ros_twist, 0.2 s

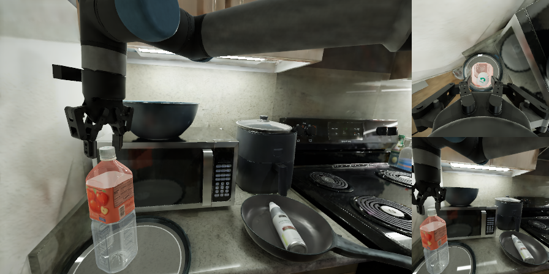R 587 502 309, 8 9 -99, 70 -71 -1, 52. Camera 178 456 417, 88 -43 -22, -43 -90 3

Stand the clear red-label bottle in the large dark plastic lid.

twist: {linear: {x: 0.000, y: 0.000, z: 0.143}, angular: {x: 0.00, y: 0.00, z: 0.00}}
gripper: {position: 0.052}
